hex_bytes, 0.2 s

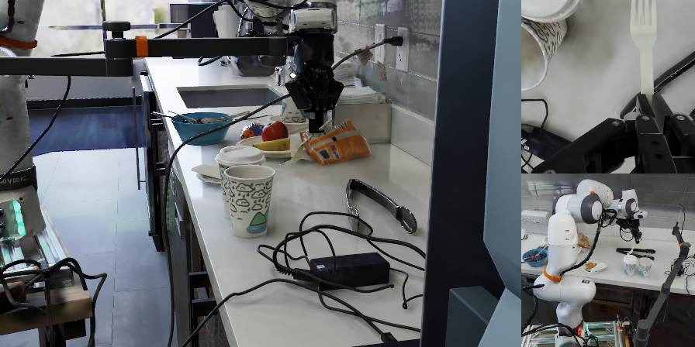R 100 250 1233, 2 97 -25, 75 15 64, 9. Camera 424, 0 26 96, 100 1 0

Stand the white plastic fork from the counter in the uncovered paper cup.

63D6336EA7C96C09C3FEE
